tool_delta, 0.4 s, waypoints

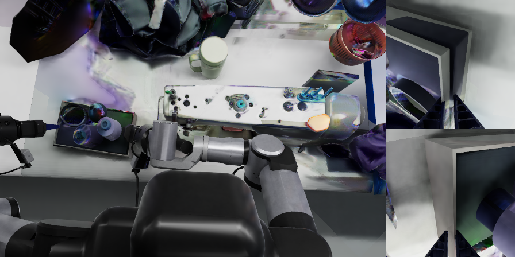R -208 1005 222, -47 85 25, -86 -50 8, 10. L -475 1005 235, 50 84 20, -87 49 7, 12. Camera 1063, 0 97 22, 100 0 0

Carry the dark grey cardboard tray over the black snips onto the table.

R501500503500500500490 L502501503501500500488
